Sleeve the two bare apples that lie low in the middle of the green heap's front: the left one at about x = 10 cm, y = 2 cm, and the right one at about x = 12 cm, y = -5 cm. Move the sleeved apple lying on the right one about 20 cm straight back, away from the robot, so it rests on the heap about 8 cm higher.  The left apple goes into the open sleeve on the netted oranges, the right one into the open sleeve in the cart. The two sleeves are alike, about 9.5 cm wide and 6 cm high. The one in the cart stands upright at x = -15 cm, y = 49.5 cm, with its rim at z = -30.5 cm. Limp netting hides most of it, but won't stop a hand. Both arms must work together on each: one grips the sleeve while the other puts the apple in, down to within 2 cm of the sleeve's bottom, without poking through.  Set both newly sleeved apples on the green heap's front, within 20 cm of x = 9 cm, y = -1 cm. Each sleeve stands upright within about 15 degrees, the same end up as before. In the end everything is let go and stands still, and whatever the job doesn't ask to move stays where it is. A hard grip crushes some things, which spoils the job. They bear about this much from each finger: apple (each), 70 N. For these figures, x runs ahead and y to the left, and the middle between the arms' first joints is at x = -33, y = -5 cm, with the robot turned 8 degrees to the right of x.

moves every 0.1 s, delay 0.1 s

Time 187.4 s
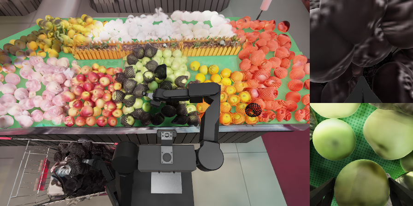C563 R495772393486596524528481594074e575701372 L368845298432569523521489597000e441786230

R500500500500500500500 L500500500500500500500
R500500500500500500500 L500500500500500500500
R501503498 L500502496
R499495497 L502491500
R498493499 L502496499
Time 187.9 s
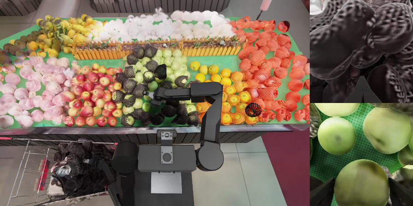C563 R496770392486596523529482594074e577699371 L370838298428565524520487597000e444785228

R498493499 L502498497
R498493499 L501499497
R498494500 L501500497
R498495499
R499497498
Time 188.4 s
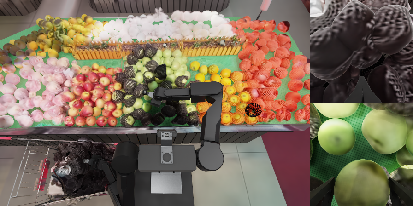C563 R496769392485596524529481594074e577698371 L370838298427565524521488597000e444785227

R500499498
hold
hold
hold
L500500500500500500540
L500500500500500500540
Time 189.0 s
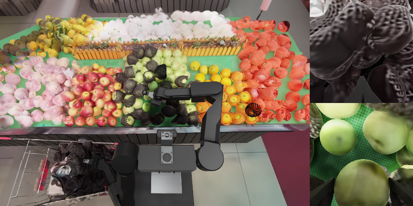C563 R496768392485596524528481594074e577698371 L370838298427565524521488597005e445785227

L500500500500500500529
L500500500500500500509
hold
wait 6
L496514503498501495500
L492528506496501489500
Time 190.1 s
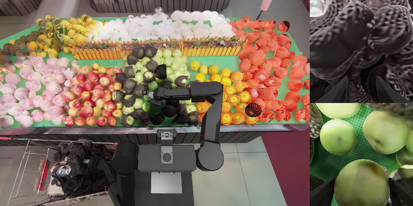C563 R496768392485596524528481594074e577698371 L370838298428565524521488597039e444785228

L488530507496501490500
L487529511497501492500
L492529510497501492500
L494529507497501493500
L494523506499500496500
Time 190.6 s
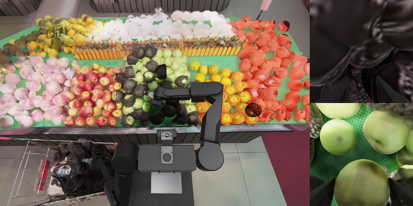C563 R496768392485596524528481594074e577698371 L366850300438576521522491597039e436786232

L495520504
L497517505
L498512504
L497510506
L497510506
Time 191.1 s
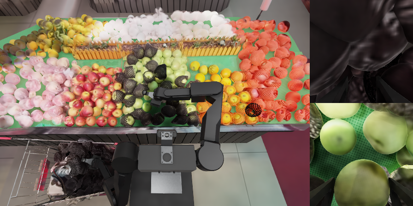C563 R496768392485596524528481594074e577698371 L365856299439577520521492597039e435788235

L497511507
L497512506
L497512506
L497508506
L498505506
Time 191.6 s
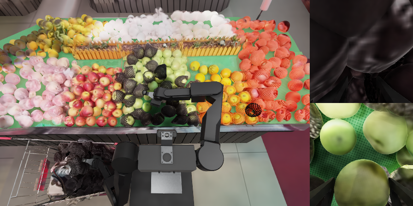C563 R496768392485596524528481594074e577698371 L365859299439577520521492597039e435788236

L497503507
L497503506
L497503506
L498502505
L500502502
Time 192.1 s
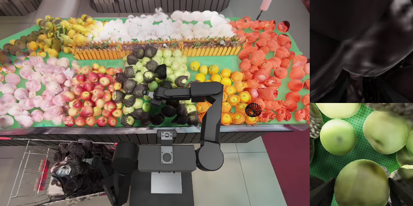C563 R496768392485596524528481594074e577698371 L364860300440577520521491597039e434789237

hold
hold
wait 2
L499501502
L499502503
L500502503
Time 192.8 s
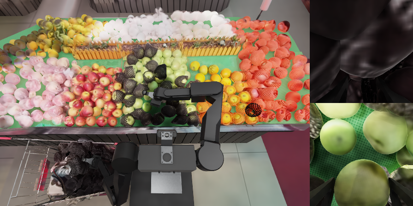C563 R496768392485596524528481594074e577698371 L364860301440578520521491597039e433789238

hold
L500500499500500499494
L500500499500500499494
L499499499499500500488
L499500499499500500488
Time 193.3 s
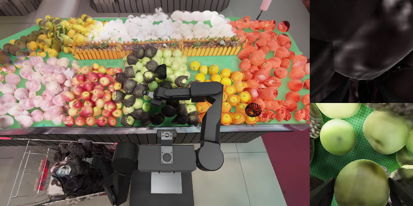C563 R496768392485596524528481594074e577698371 L364861302440578521521490597032e433789238

L500500500500500500488
L500500500500500500488
L500500499500500500490
L500500499500500500492
L500500499500500500495
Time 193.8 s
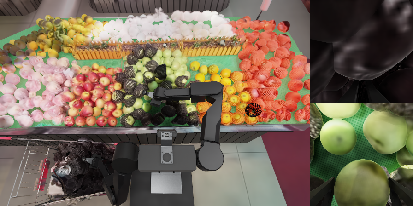C563 R496768392485596524528481594074e577698371 L364861302441578520521491597007e433789238

L500500499500500500495
hold
hold
hold
L500500498499500500504
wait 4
R500495499 L500496501
R501489498 L500492501
R502479495500500502500 L501486501501500502500
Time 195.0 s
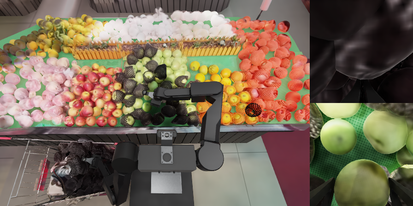C563 R496768391485596523528481594074e578697371 L364861301441579519520491598003e433789238

R503471493501500504500 L501480501502501504500
R505470494501501507500 L506470498503500507500
R505473494501501509500 L510462495504499509500
R505474492500501511500 L516456495506499510500
R505473490500501512500 L513449493507499512500
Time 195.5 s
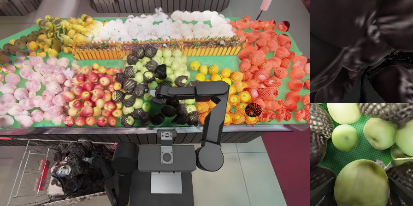C563 R497756388477594524530484594074e584693368 L366850301434572522522491597003e437787233

R504471491501501513500 L509445494507499512500
R504471490501501514500 L507444494506499512500
R505471489501501514500 L503440497506499513500
R506471489500501513500 L500437497505499514500
R505472489500501513500 L494432498505500515500
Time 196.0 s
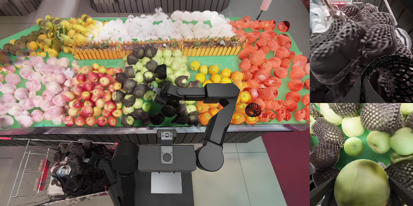C563 R499742383457587525535491593074e597693364 L370826299421556526523487597003e446783225

R504472490501501514500 L490430499505500515500
R505474490500501514500 L487428499504500516500
R505476490500501513500 L487428501504500516500
R504483493500501510500 L485426503503501516500
R503489494499501507500 L486425504503502516500
